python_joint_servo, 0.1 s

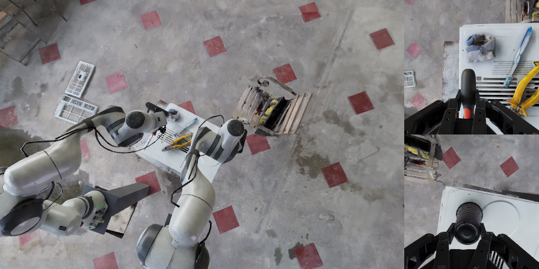R joints 5 14 -13 -113 8 123 76, 584 -340 388, -5 6 -100, -100 -2 5, 52. L joints -1 13 -27 -116 15 133 -28, 551 16 391, 13 2 -99, -17 -99 -4, 28. Camera 427 -285 1432, 15 5 -99, 31 -95 0
right.servo_j([0.088, 0.241, -0.221, -1.969, 0.133, 2.155, 1.329])
right.gripper.move(0.052)
left.servo_j([-0.017, 0.235, -0.471, -2.031, 0.261, 2.324, -0.493])
left.gripper.move(0.028)

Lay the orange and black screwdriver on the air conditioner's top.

right.servo_j([0.117, 0.149, -0.243, -2.092, 0.103, 2.200, 1.525])
left.servo_j([-0.036, 0.263, -0.469, -2.026, 0.284, 2.342, -0.529])
left.gripper.move(0.000)
